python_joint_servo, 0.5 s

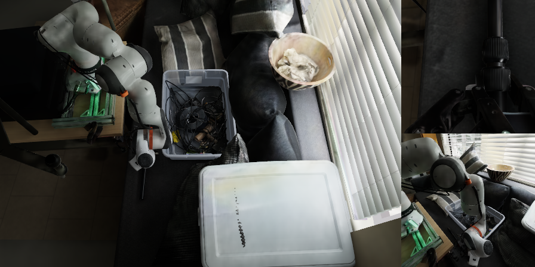R joints -42 76 -11 -105 42 143 7, 198 -269 -300, -14 51 -85, 98 -5 -20, 33. Camera 472 -909 1149, 2 45 -89, 100 -6 0
arm.servo_j([-0.732, 1.325, -0.185, -1.830, 0.726, 2.491, 0.124])
arm.gripper.move(0.033)

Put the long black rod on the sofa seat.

arm.servo_j([-0.724, 1.328, -0.189, -1.831, 0.722, 2.491, 0.129])
arm.gripper.move(0.005)
